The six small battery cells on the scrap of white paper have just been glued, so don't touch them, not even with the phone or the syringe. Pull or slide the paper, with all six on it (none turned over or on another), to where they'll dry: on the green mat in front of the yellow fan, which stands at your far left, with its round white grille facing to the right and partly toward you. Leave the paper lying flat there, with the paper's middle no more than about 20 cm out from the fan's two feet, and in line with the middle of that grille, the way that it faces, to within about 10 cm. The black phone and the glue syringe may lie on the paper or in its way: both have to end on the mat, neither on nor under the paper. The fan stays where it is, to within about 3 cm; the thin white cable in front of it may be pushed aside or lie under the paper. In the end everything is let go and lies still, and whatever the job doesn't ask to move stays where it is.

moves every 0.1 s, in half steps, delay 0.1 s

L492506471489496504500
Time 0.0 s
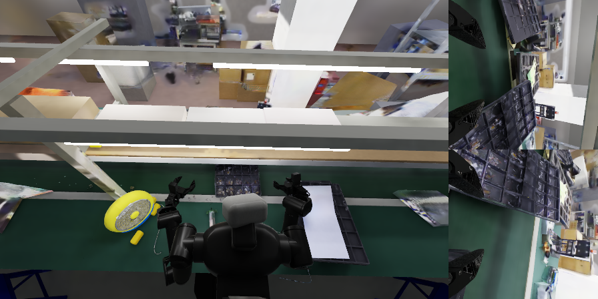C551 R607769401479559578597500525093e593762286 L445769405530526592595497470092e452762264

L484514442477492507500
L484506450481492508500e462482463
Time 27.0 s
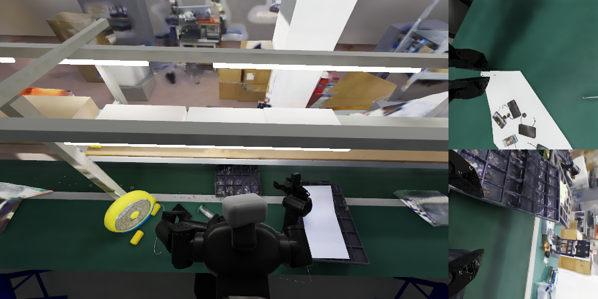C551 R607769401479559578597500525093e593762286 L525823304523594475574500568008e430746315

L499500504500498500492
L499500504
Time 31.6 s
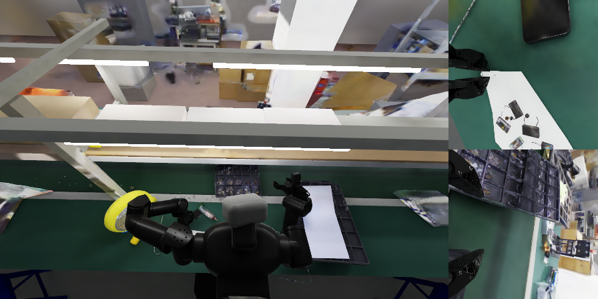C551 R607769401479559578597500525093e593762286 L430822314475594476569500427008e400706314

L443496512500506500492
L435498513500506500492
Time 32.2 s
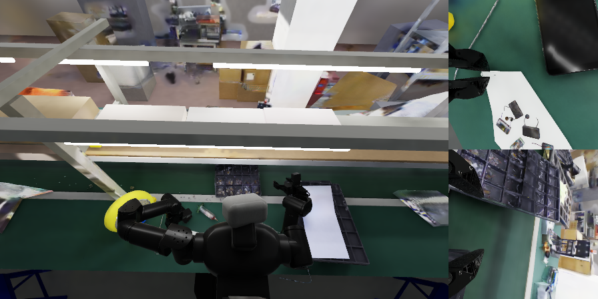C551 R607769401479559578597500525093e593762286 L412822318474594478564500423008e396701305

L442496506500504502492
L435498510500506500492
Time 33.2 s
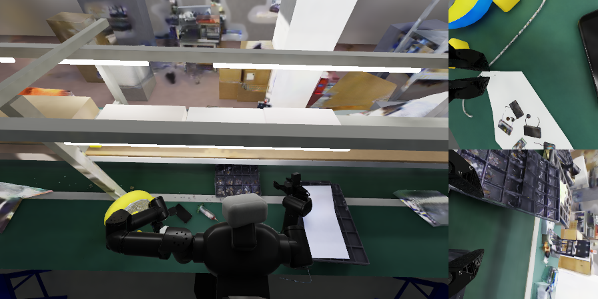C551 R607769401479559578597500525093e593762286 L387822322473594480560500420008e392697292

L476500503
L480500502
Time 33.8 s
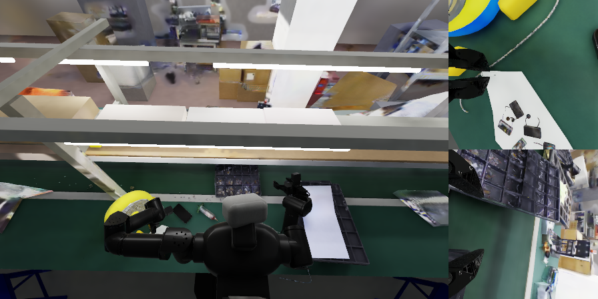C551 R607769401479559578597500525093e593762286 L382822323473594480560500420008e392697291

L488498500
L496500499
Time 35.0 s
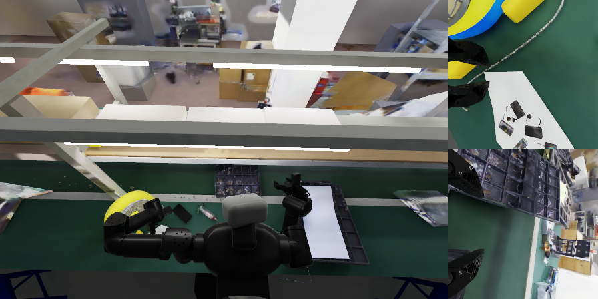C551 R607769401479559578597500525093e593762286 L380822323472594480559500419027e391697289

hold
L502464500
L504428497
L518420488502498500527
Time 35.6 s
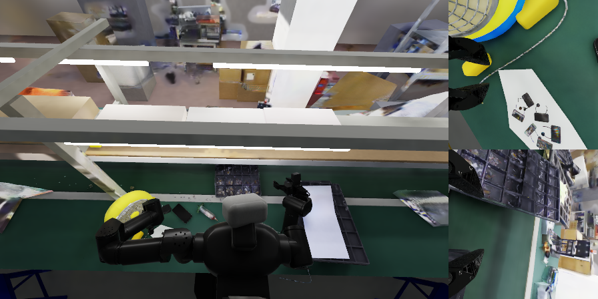C551 R607769401479559578597500525093e593762286 L383807321472594479559500419047e391694279

L543432460502500498508
L524460477
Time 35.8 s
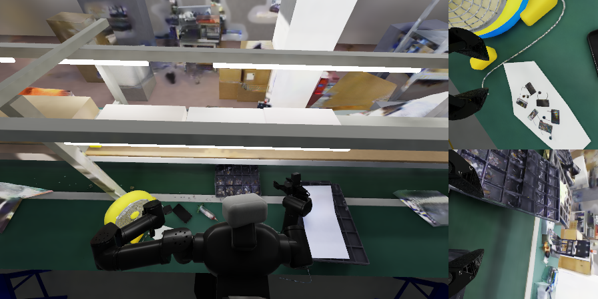C551 R607769401479559578597500525093e593762286 L388800317472594480559500419054e391692274

L509488494
hold
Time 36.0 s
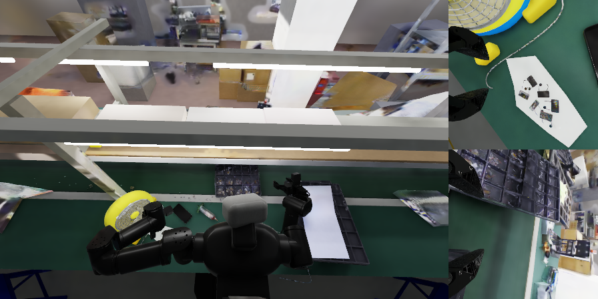C551 R607769401479559578597500525093e593762286 L389799316473594480559500419054e391691272

hold
hold
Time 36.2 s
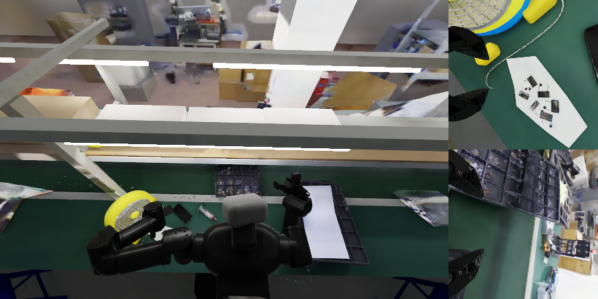C551 R607769401479559578597500525093e593762286 L389799316473594480559500419055e391691272

hold
hold
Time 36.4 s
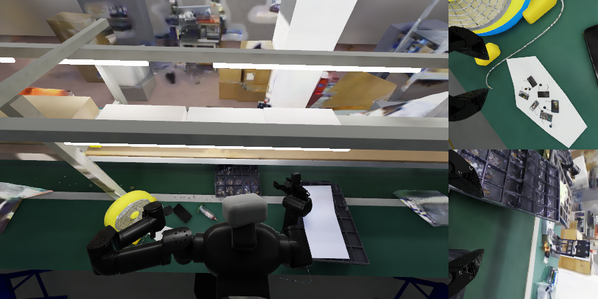C551 R607769401479559578597500525093e593762286 L389798316473594480559500419055e391691272

hold
hold
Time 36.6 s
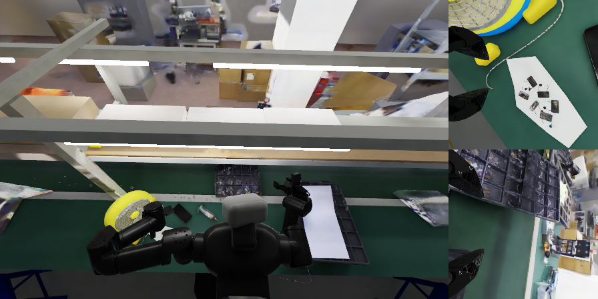C551 R607769401479559578597500525093e593762286 L389798316473594480559500419055e391691272

hold
hold
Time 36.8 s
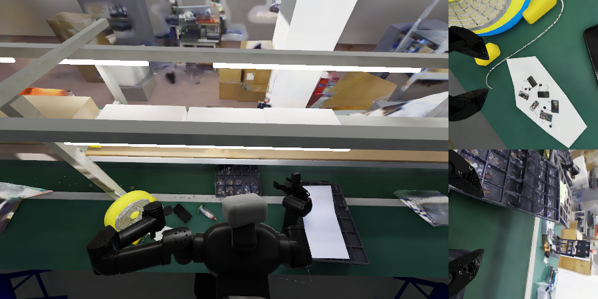C551 R607769401479559578597500525093e593762286 L389798316473594480559500419055e391691272

hold
hold
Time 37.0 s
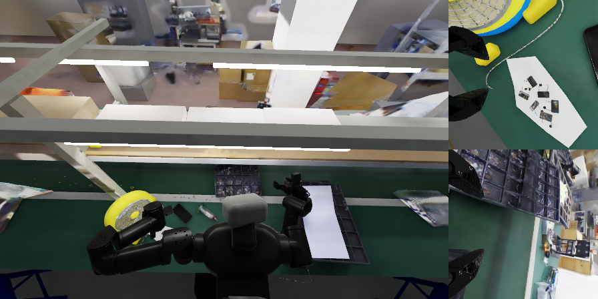C551 R607769401479559578597500525093e593762286 L389798316473594480559500419055e391691272

hold
hold
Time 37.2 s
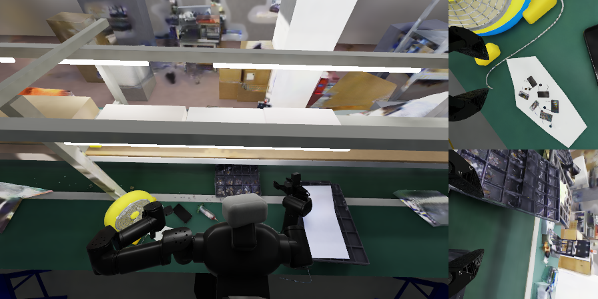C551 R607769401479559578597500525093e593762286 L389798316473594480559500419055e391691272

done
